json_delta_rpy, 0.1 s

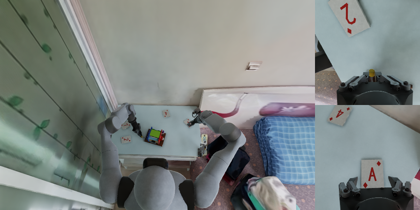R 636 -277 34, 32 25 -91, 61 -79 0, 75. L 495 162 30, -41 -36 -84, 91 -24 -34, 13. Camera -103 -24 1396, 56 3 -83, 3 -100 -2

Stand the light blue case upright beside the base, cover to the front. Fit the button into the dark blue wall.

{"right": {"grip": 0.85}, "left": {"position": {"x": -0.1, "y": -1.2, "z": -0.2}, "grip": 0.00}}
